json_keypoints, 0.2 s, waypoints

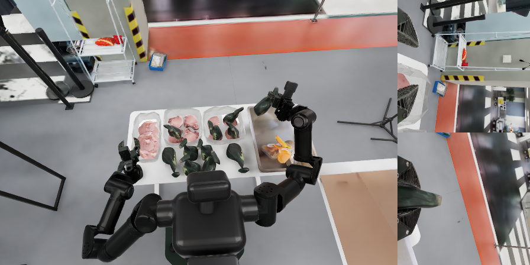R 646 -445 406, 85 -14 -51, -24 -96 -14, 24. L 455 422 282, 93 25 -27, 26 -97 -1, 57. Camera -132 31 1374, 49 -2 -87, -5 -100 -1
{"right": {"points": [544.0, -428.5, 467.5, 651.2, -424.2, 409.5, 640.5, -466.3, 403.2]}, "left": {"points": [342.9, 392.0, 314.4, 464.5, 385.0, 282.1, 444.7, 459.2, 282.6]}}

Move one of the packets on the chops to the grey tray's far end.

{"right": {"points": [538.4, -550.3, 438.8, 642.9, -559.0, 379.6, 637.8, -578.1, 376.7]}, "left": {"points": [342.9, 391.8, 314.5, 464.7, 384.4, 282.1, 444.4, 459.9, 282.7]}}
